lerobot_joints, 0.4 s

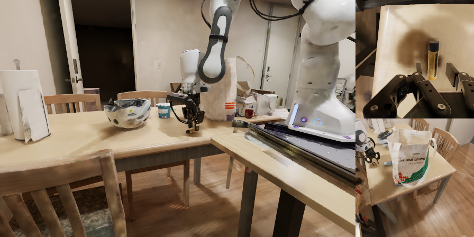R joints 44 29 -2 -141 -16 166 139, 333 292 23, 2 -10 -99, 99 16 0, 44. Camera -368 698 287, 88 -40 -26, -42 -91 0
{"j1.pos": 43.8, "j2.pos": 28.6, "j3.pos": -2.3, "j4.pos": -141.3, "j5.pos": -16.1, "j6.pos": 166.1, "j7.pos": 139.2, "grip.pos": 51}

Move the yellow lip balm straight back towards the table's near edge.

{"j1.pos": 41.8, "j2.pos": 15.9, "j3.pos": 0.4, "j4.pos": -144.7, "j5.pos": -12.7, "j6.pos": 156.8, "j7.pos": 135.7, "grip.pos": 50}
